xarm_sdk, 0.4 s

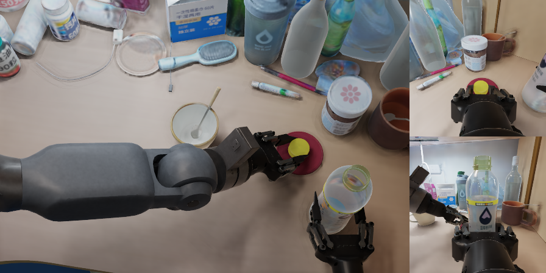R 422 -177 78, 96 17 -21, 17 -98 0, 63. L 530 -116 18, 51 -65 -57, -78 -62 0, 39. Camera 122 4 941, 40 7 -91, 16 -99 0
right.set_servo_cartesian([422.3, -177.3, 77.6, -180.0, -77.8, 10.0])
right.set_gripper_position(522)
left.set_servo_cartesian([530.0, -115.7, 18.4, 179.9, -55.6, -51.6])
left.set_gripper_position(323)

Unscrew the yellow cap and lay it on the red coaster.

right.set_servo_cartesian([422.3, -177.3, 77.6, -179.8, -77.8, 9.8])
right.set_gripper_position(189)
left.set_servo_cartesian([529.8, -117.5, 19.1, 179.9, -55.8, -51.7])
left.set_gripper_position(0)
